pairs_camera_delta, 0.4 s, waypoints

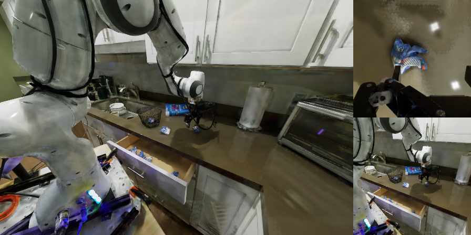R 113 55 764, -2 90 45, -78 27 -56, 88. Camera 448, 1 -89 -45

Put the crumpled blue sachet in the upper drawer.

position x=+26 y=-5 z=+15 rotation rx=+0.1 ry=-5.6 rz=-3.1
